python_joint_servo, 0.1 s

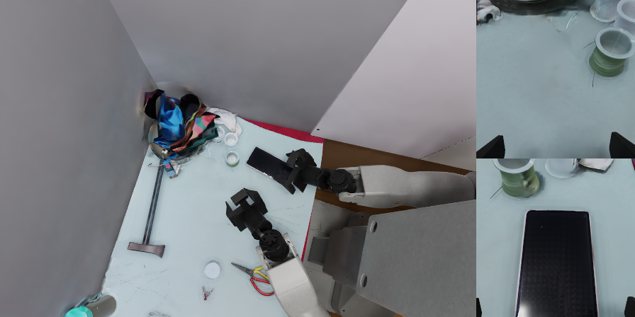R joints 38 -8 11 128 -19 -34 -31, 352 -199 76, 76 -16 -63, -21 -98 0, 89. L joints 1 24 -43 -112 28 41 -14, 466 -55 94, 63 -49 -60, -60 -80 3, 67. Camera 428 52 966, 8 -25 -96, -95 -30 0
right.servo_j([0.666, -0.142, 0.192, 2.232, -0.324, -0.595, -0.544])
right.gripper.move(0.089)
left.servo_j([0.021, 0.423, -0.745, -1.956, 0.492, 0.719, -0.243])
left.gripper.move(0.067)

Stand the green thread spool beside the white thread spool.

right.servo_j([0.661, -0.140, 0.189, 2.234, -0.328, -0.598, -0.542])
right.gripper.move(0.090)
left.servo_j([0.125, 0.441, -0.820, -1.917, 0.513, 0.720, -0.195])
left.gripper.move(0.068)
